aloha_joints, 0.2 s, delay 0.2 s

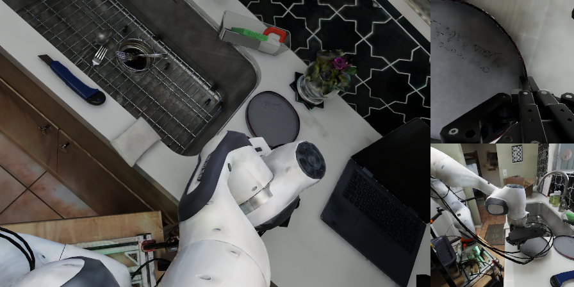R joints -21 -24 -49 -147 -19 129 -114, 393 145 30, -2 3 -100, -54 -84 -1, 4. Camera 1 0 856, 40 29 -87, 92 -12 38
[-0.375, -0.416, -0.860, -2.571, -0.336, 2.253, -1.986, 0.04]

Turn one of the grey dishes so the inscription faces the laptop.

[-0.276, -0.355, -0.994, -2.465, -0.359, 2.227, -2.339, 0.00]
